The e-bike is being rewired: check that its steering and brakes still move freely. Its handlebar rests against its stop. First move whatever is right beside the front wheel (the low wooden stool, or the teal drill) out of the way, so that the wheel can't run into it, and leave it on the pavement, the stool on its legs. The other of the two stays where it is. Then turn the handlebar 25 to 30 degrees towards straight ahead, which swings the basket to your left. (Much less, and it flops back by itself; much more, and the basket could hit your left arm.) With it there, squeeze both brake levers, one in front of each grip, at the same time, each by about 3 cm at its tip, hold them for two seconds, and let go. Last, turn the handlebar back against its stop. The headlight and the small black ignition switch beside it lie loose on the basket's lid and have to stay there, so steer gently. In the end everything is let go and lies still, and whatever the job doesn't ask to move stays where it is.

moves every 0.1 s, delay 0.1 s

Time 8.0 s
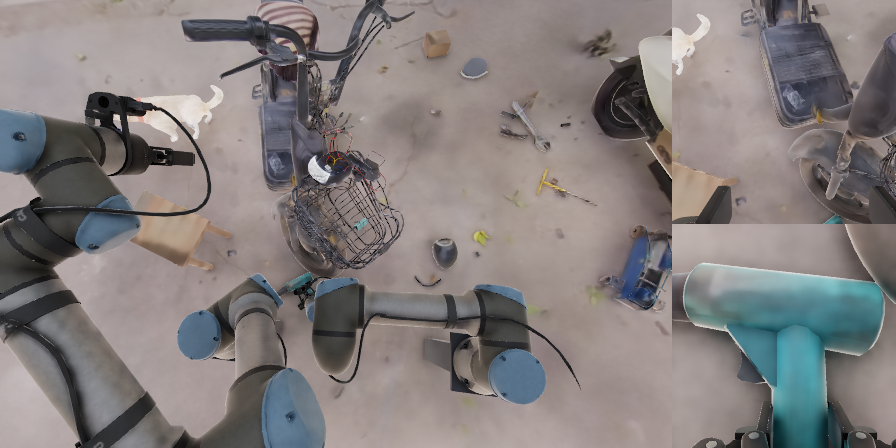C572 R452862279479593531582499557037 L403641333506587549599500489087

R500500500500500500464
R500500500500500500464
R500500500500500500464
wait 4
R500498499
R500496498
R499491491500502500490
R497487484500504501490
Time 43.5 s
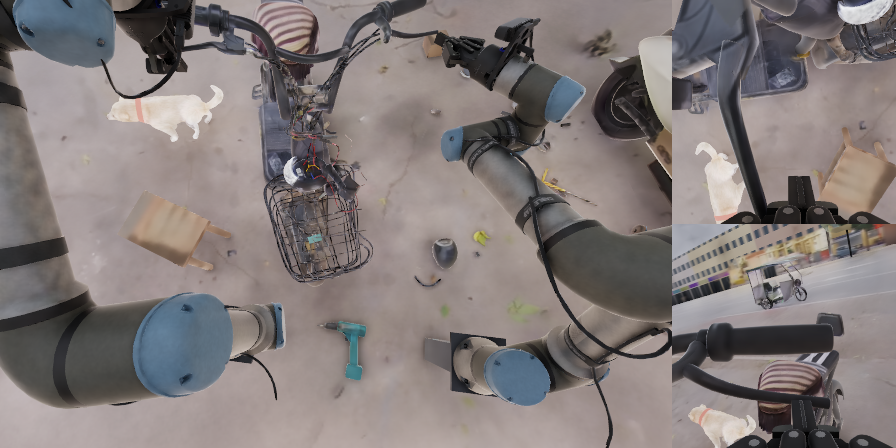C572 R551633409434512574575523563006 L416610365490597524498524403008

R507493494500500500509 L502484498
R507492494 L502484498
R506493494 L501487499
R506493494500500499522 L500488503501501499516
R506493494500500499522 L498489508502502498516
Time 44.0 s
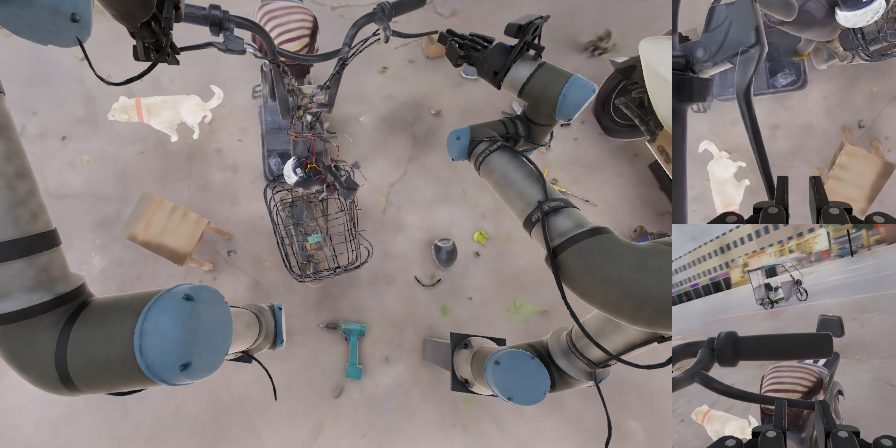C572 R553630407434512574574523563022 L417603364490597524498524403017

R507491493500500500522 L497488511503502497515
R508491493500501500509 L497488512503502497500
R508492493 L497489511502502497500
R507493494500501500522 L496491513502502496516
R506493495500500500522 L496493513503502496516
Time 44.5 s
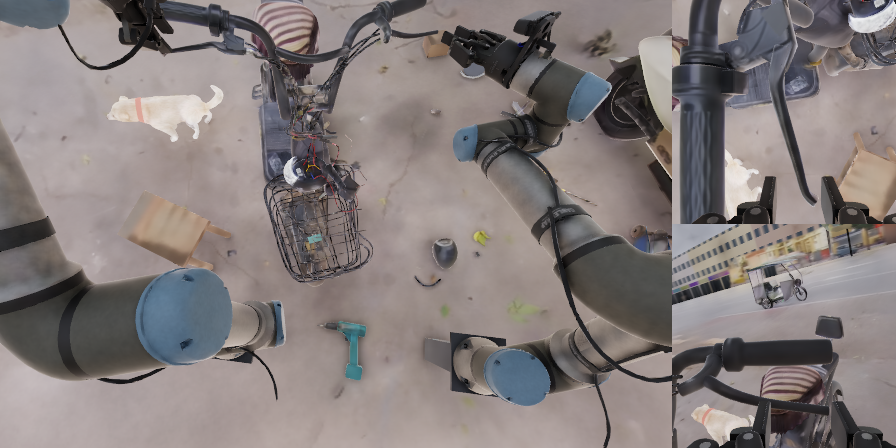C572 R556627404434512574575523562044 L416598369495596528496528404033

R506493494500500500522 L496494515503502496515
R506493494500500500510 L496493514503503497500
R506493495 L495493514503502497500
R506494496 L496494512503502497500
R505495496 L497495511502502497500
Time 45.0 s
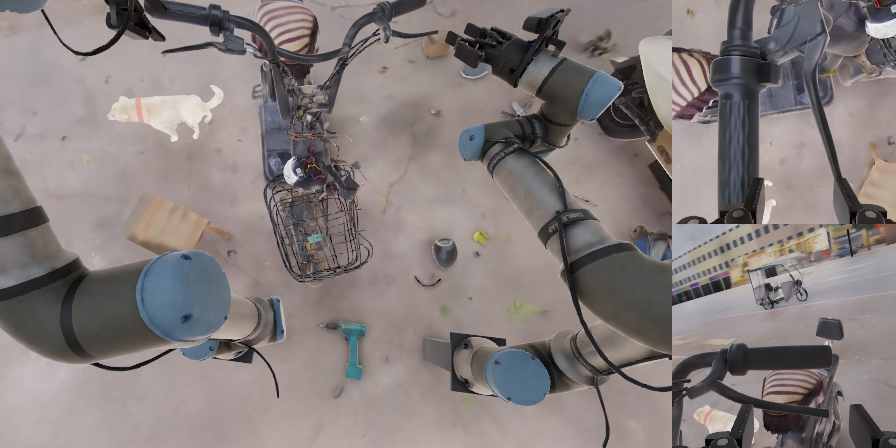C572 R558624402434512574574523563066 L414595375502595533495533406048

R505495496500500500522 L497496510502502498516
R504496496500500500522 L497497509501501498516
R504496496500500500522 L497496508502501498515
R504496497501500500509 L498497508
R504497497 L498497507502501499500
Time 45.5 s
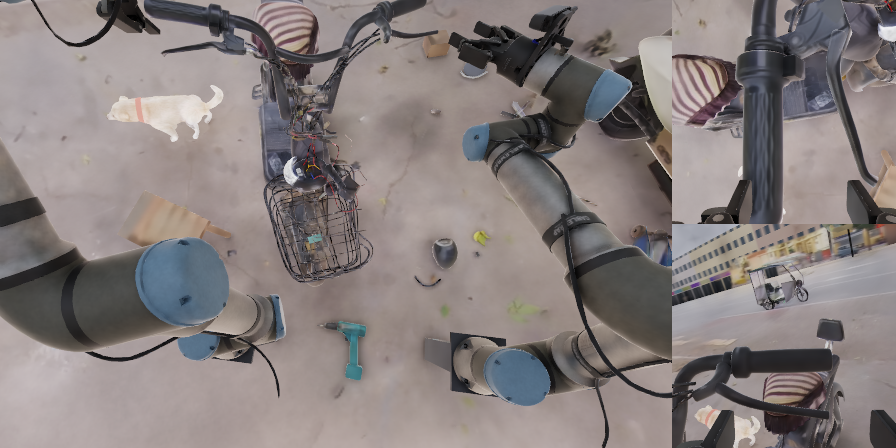C572 R559622400434512574574523563088 L412593379506593535494536407064

R504497498 L498497506501501499500
R503498498 L498497505501501498500
R503497498 L499498505
R503497497 L499498505501501499500
R503497498 L499499505
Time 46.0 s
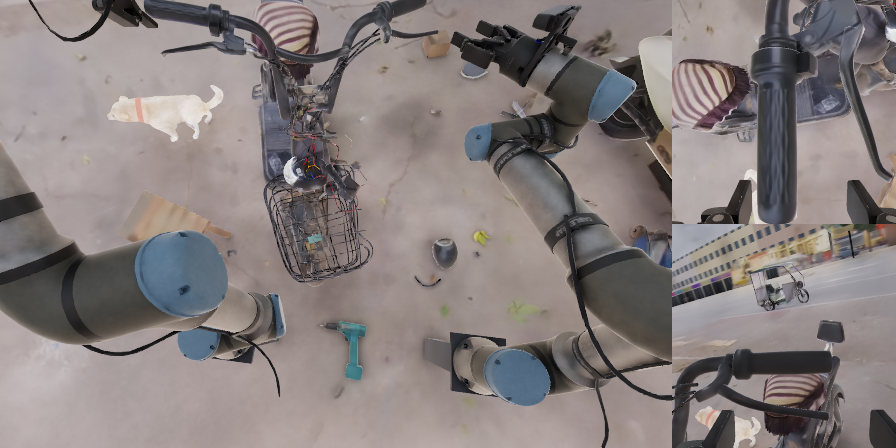C572 R560621400433512574574523563087 L412592381508593537494537407064

R503498498 L499498504
R503498498 L499498504501500499500
R503497498 L499499503
R503498499 L499499503
R503499499 L499499502500501499500
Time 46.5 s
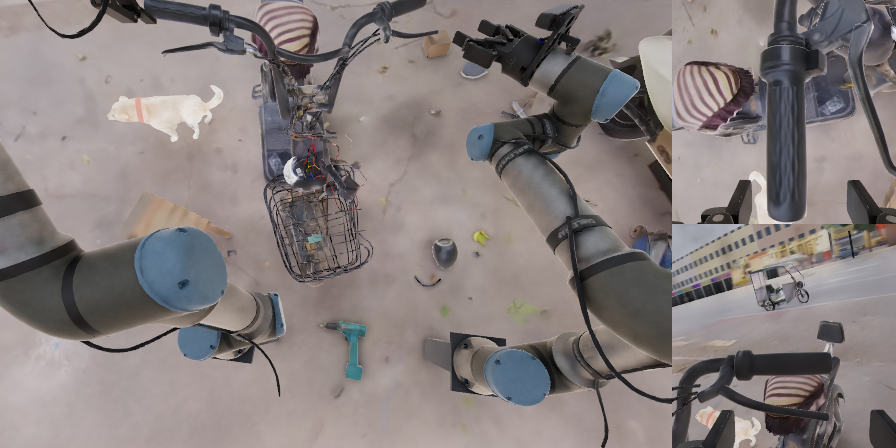C572 R560620399433512574574523563087 L411591383510592538493539408064

R502498498 L499499503
R502498498 L499499503
R502498498 L499499503501500500500
R502499499 L499499503
R503498499 L499499503501501499500
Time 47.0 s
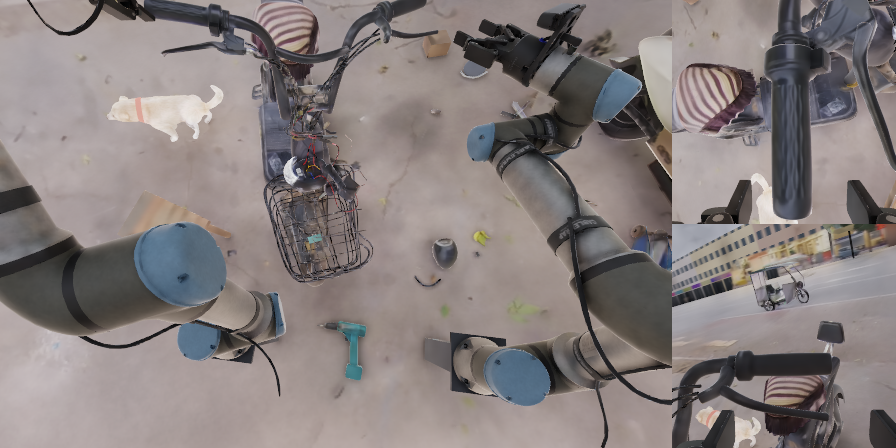C572 R561620399433512574574523563087 L411591384511592538493539408064

R503498499 L500498503
R503498498 L499499503
R502498498 L500500502
R502499499
R502499500
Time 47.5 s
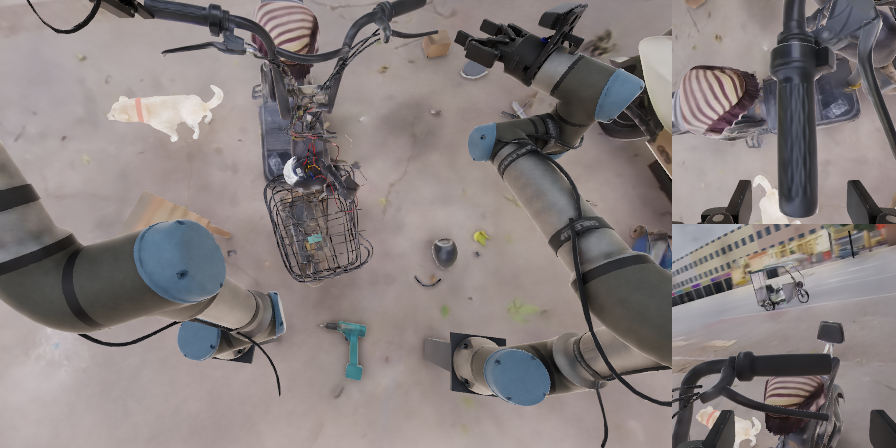C572 R561619398433512574574523563087 L410590385512591539492540409064

hold
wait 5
L500505503500500500492
L501511505500500500492
L502515506500500500492
L502514505
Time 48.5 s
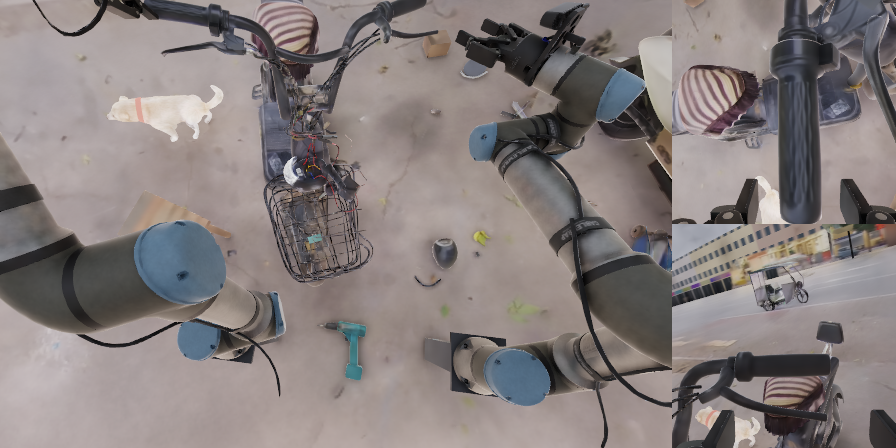C572 R561619398434512574574523563087 L411593386512591539492540408056

L502513506
L502513506
L502514506
L502510503
L501504501501500500460
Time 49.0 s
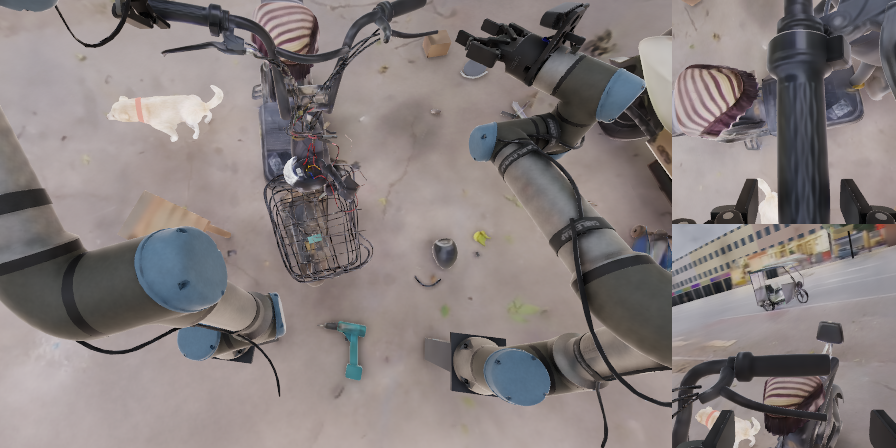C572 R561619398434512574574523563087 L411600389512591539492540408056

L501499499501500500460
L500499499500500500460
L500499500500500499463
L500498500500500499464
L500498500501500500464
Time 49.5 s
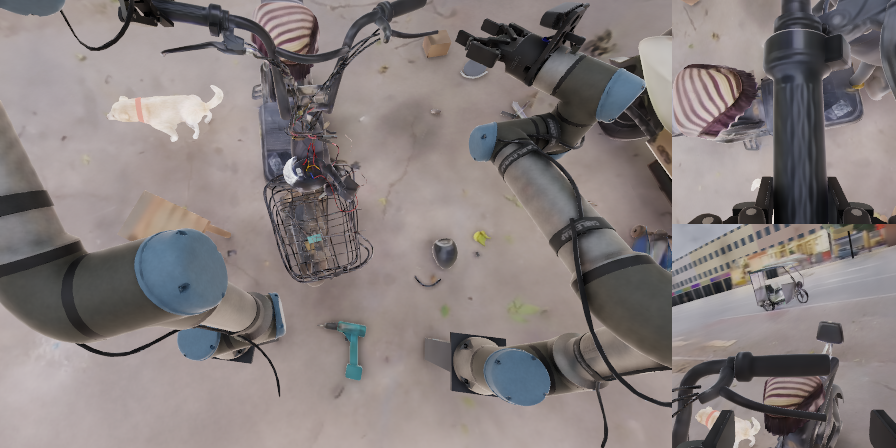C572 R561619398434512574574523563087 L411600389512592539493540408036

L500498500
hold
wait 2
L501498499
L503497497501499500490
L505496493501497501490
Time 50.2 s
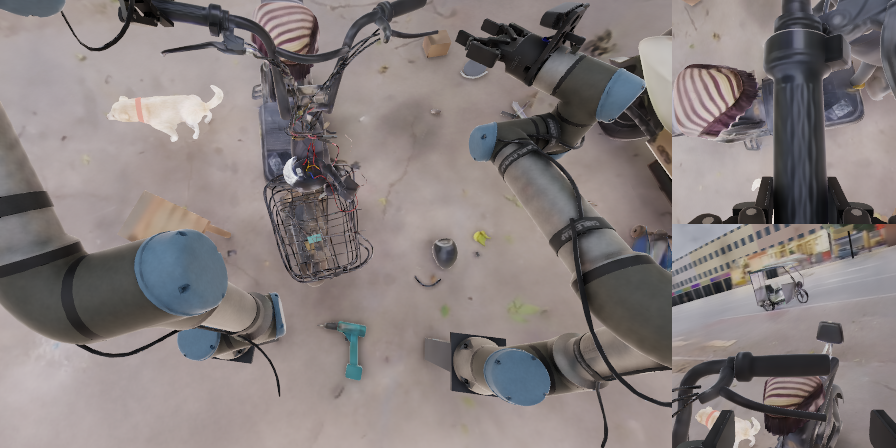C572 R561619398434512574574523563087 L411600389512591539493540409036

L507495490501495502490
L509495489501495502490
L510495488501494502490
L511495488501494502490
L509495490501495502490
